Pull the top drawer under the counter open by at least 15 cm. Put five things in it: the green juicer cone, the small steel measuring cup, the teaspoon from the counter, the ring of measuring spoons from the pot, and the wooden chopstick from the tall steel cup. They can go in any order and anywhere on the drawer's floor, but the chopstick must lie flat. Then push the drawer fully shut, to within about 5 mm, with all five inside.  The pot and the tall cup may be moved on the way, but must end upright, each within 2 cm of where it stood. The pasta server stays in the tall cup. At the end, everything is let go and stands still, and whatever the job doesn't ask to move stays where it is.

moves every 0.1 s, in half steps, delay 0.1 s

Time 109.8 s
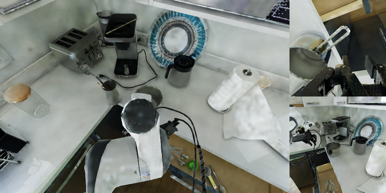C556 R487639312495593535421518442035e505568170

R398450544525510507500
R424466534519508508500
R422472537521508506500
R415474542522508508500
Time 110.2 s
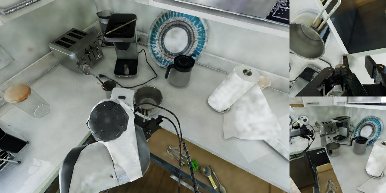C556 R475631317495589546419523447035e503567171

R403474548525510507500
R417484539519508505500
R418490542520508503500
R418492547525508504500
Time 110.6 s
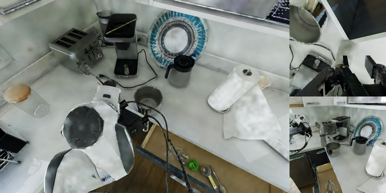C556 R464627322494584554416526452035e500565173

R412490552529510503500
R429496543523508503500
R427500544523508503500
R423496551527508504500
